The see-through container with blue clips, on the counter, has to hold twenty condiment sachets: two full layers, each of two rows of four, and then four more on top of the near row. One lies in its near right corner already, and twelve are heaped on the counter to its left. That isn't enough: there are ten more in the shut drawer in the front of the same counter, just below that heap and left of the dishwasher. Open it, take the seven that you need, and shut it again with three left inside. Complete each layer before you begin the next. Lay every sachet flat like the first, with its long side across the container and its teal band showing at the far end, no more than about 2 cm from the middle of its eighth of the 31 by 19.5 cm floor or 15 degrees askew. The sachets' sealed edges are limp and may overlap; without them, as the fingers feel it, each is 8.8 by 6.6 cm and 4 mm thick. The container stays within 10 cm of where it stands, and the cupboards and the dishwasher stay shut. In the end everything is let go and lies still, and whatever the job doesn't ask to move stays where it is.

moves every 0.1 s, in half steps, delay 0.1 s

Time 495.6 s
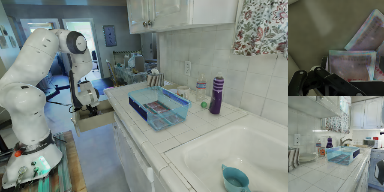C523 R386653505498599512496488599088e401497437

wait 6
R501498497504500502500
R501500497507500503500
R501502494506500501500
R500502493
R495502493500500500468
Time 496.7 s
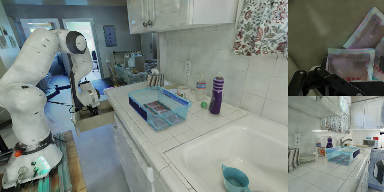C523 R387653505497599515496485599088e400497437

R495500496500500500468
R495500496500500500470
R497500495500500500480
R498500497500500500490
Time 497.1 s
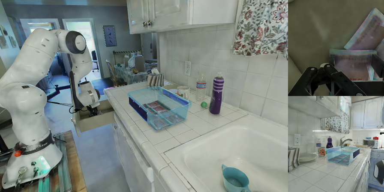C523 R387653505497599516496484599066e400497437

R499500496500500500491
R499500496500500500491
R499500496498500501491
R499500496
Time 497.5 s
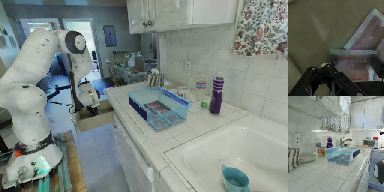C523 R387653505497599516496484599064e399497438

R499500496
R499500496
hold
R499484498
R500468500
R502426506
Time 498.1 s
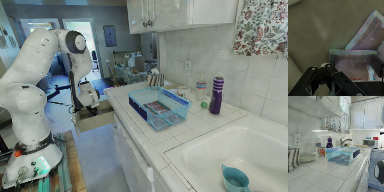C523 R386653504496599515497484599064e400496436

R505386511
R511352509
R517336500502496496490
R525332487501492494490
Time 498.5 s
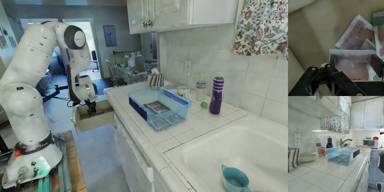C523 R385639507495599516497484599064e403488428

R532334476499488496490
R536340471499488496490
R540342470501486497490
R538372474501488494490
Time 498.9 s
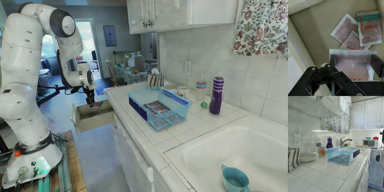C523 R387615505493598516493484598064e401475410

R534400479501490494490
R523440487500494493490
R515464497501496494490e440480481
R510478508
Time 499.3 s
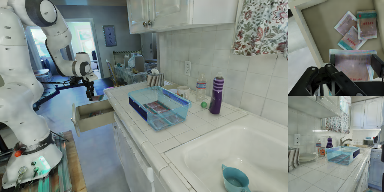C523 R391602501493599514489485598064e391467399

R507480514
R504480519
R503478522
R503480522
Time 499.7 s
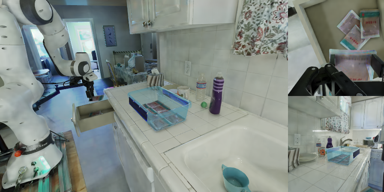C523 R391602500494599514488486598064e388467398

R502482520
R500488514
R500496507
R501500502
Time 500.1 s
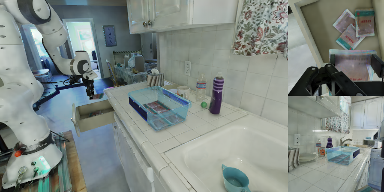C523 R391599502495599516487484598064e387466398

hold
hold
hold
hold
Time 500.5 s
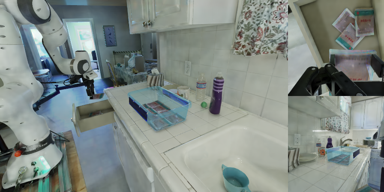C523 R392599503495599516488484598064e387466398

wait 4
R516494501
R533488502501498502490
R559476501501496502490
R580468500501494502490
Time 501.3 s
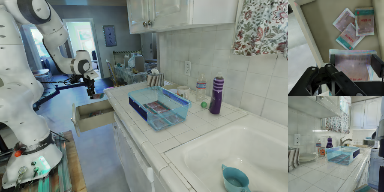C523 R394599503494599516487484598064e387466398

R591460498502492499490
R569468498502494499490
R565468496501494497490
R570466495501494497490
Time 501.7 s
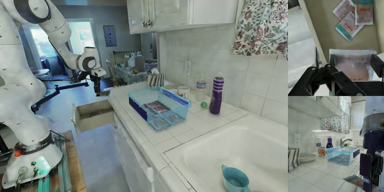C523 R406594503491598517484482597064e388466396

R581462495501492497490
R570466495501494497490
R573466496499494498490
R575466496499494498490
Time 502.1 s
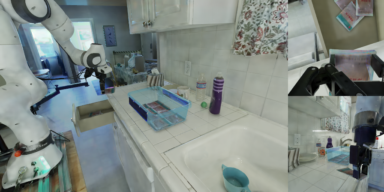C523 R416590503491598517481482596064e389466395

R585462497500494500490
R574470498
R577472495501494502490
R581472495501492502490
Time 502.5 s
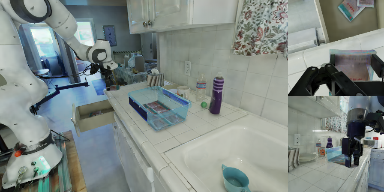C523 R427584503490598517478481596064e391466394

R591468495500490500490
R578474497500492500490
R579476491500492500490
R582478485500492500490e538510491
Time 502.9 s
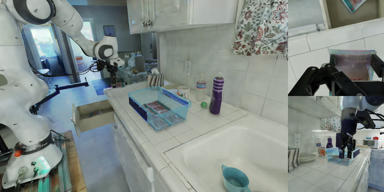C523 R438579502489598517475481595064e396467393

R592476478500492500490e538512488
R578480480502494499490
R577482474502492499490
R577484467500492500490
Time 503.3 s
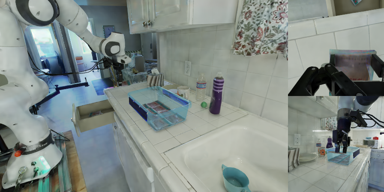C523 R449576500487598517472480594064e400468392

R586484455500492500490
R573488462500494500490
R572492453500494500490
R572494446500492500490
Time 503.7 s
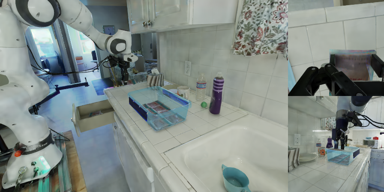C523 R459573494486597518469479593064e403469390

R575494436499492498490
R565496446501494497490
R561498441501494497490
R559500435500494500490
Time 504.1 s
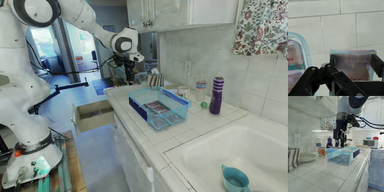C523 R469572487485597518465478591064e405469387

R563500425500492500490
R553500436
R553498436503494501490
R554498434503494501490
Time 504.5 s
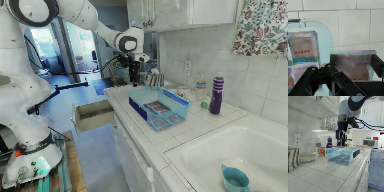C523 R477572477484597517462478590064e406470385

R558498426503494501490
R550498439
R549504437502496503490
R549508434502494503490
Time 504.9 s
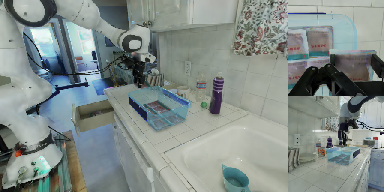C523 R484571467483597517459477588064e407470382

R555512425504494502490e518508480
R547510438e514506485
R524534450
R498558465
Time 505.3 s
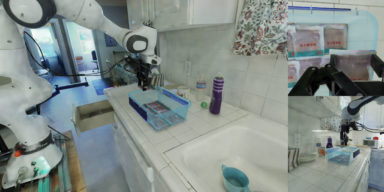C523 R491573457482597518456476587064e410471380

R481580469500498500490
R483570475
R479574480
R476576487
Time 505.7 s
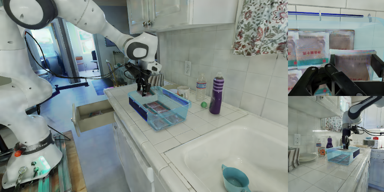C523 R488581454479596518455475586064e411472379

R473578489500502493490
R473576489498502494490
R482556491498502494490
R490548492498502494490
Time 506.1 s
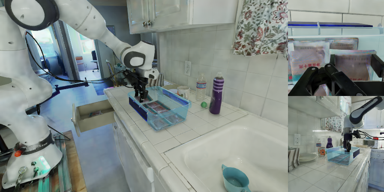C523 R483591454478596518456474586064e412472378

R497542492497502492490
R498542494497502492490
R500542493497502492490
R501538494497502492490
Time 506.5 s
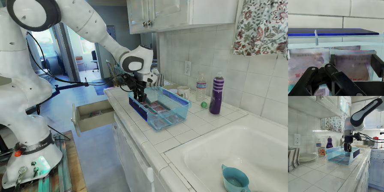C523 R481595454478596519456473586064e413473378

R503536493497502492490
R503534493497502492490
R501532494495502493490
R501530494495504493490
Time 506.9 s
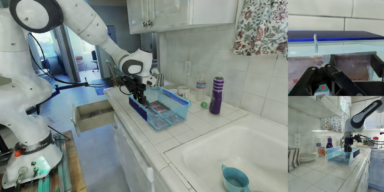C523 R480599454478596519455473585064e415474378

R504524495495504493490
R505518494497504492490
R507516493497504492490
R507514493497504492490
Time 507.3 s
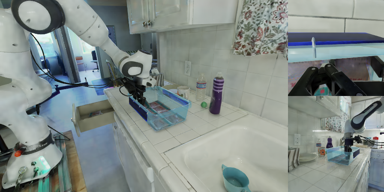C523 R480601455478596519455473585064e416474378

R506514491495504493490
R506512491495504493490
R504510492497502495490
R504508495
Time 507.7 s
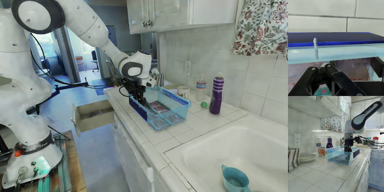C523 R480602454480596518456475586064e416474378

R502504496
hold
hold
hold
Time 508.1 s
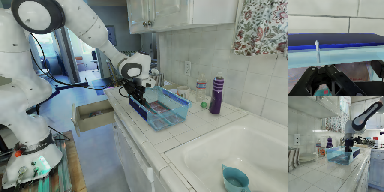C523 R481602454481597518456476586064e416474378

hold
R500498500500500500514
R500498500500500500507
R500498500500500500508
hold
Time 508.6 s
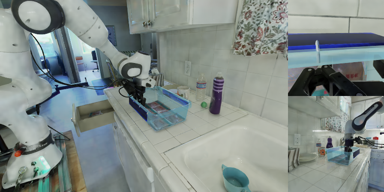C523 R481602454481597518456476586071e416474378

hold
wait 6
R504482499
R509466496
R527426493
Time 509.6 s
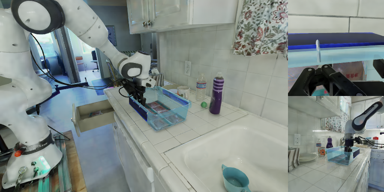C523 R481602454482597518456476586072e416474378

R542390490
R554362494
R560348502
R526366541501496502460
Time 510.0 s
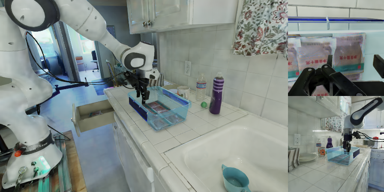C523 R489589452484597516456478587072e413472378

R489388576503494501460
R453434593501492502460
R432468595498494501460
R427490587498494501460
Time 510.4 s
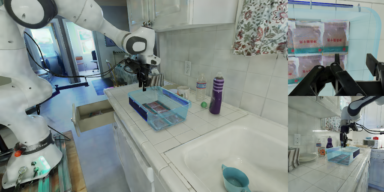C523 R490574461486598516453479586045e410471380

R446496559498496501465
R450502551497498499474
R452506553496498498484
R444508563495496496494
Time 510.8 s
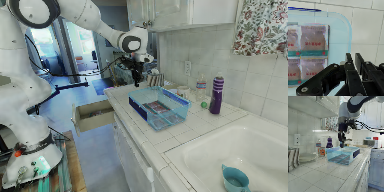C523 R481573473485598515451480585008e408470384

R454508553497496495500
R452510557497496495500e489498527
R451512559497496495500
R447514564495496493500
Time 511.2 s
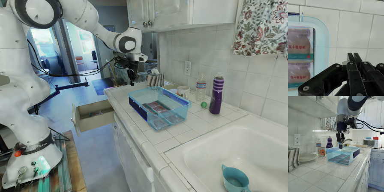C523 R473573482486598512449482584006e408470387

R458512551495496493500
R454516549497496495500
R449520550497496495500
R443526554497496495500
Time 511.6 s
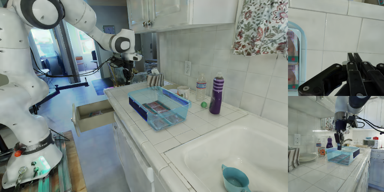C523 R465574490489599510446486583006e407471390

R453524545
R446526542498496497500
R441530541
R430534543498496497500
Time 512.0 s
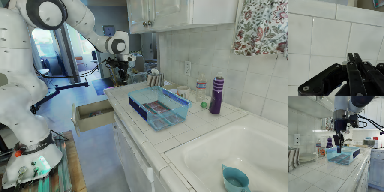C523 R456576497491599508444489582006e406471393

R443530534
R438532530498496497500
R435536526497496495500
R425540525495496496500
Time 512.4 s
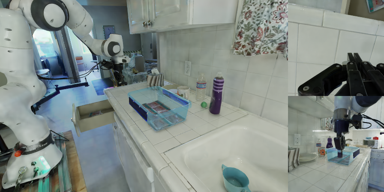C523 R446580503493600506442491581006e406471396

R439534520496496498500
R435536518496496498500
R433540515498496497500
R423546515497496495500
